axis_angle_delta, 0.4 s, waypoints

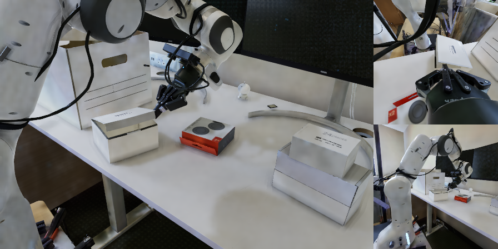R 436 95 97, -80 13 -59, 16 99 0, 0. Camera -13 -528 472, 59 65 -48, 74 -67 0

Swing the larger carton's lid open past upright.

position: -1.0 0.4 1.1; rotation: -0.25 -0.90 -0.35 1.7
